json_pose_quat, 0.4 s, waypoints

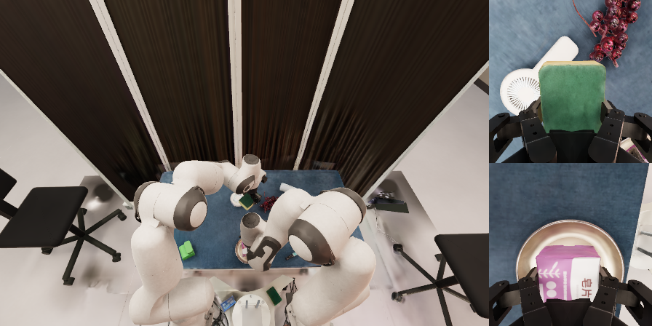R 260 -10 28, 0 -1 -100, -100 -7 0, 58. L 498 -16 112, 0 0 -100, -69 -72 0, 62. Camera -112 26 1153, 64 -1 -77, -2 -100 0
{"right": {"position": [0.260, -0.010, 0.028], "rotation": [0.001, 0.730, -0.683, 0.004], "gripper": 0.058}, "left": {"position": [0.498, -0.016, 0.112], "rotation": [0.000, -0.927, 0.374, 0.003], "gripper": 0.062}}

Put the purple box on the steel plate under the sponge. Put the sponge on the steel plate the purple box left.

{"right": {"rotation": [0.003, 0.730, -0.683, 0.000], "gripper": 0.085}, "left": {"rotation": [0.001, -0.927, 0.375, 0.002]}}
